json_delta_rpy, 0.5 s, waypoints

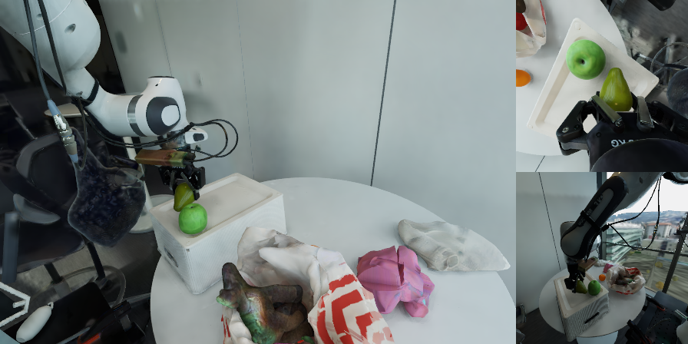R 488 273 210, -3 1 -100, -49 87 2, 67. Camera 196 -383 596, 61 67 -43, 71 -70 -8

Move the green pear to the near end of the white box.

{"arm": {"position": {"x": -7.3, "y": -3.2, "z": -23.1}, "rotation": {"roll": -0.2, "pitch": -1.5, "yaw": -1.3}, "grip": 0.30}}
